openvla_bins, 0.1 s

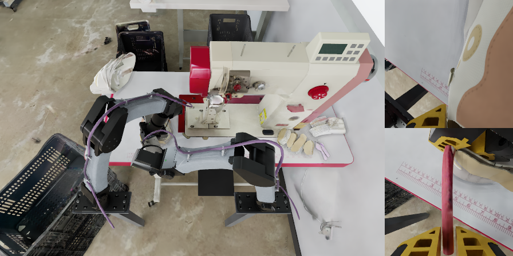R -148 123 831, -33 -3 94, 87 -40 29, 10. L -194 48 891, -47 56 69, 80 -5 59, 11. Camera 862, 2 -50 -86

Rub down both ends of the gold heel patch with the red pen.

127 130 127 128 129 128 0 128 128 128 128 128 128 0
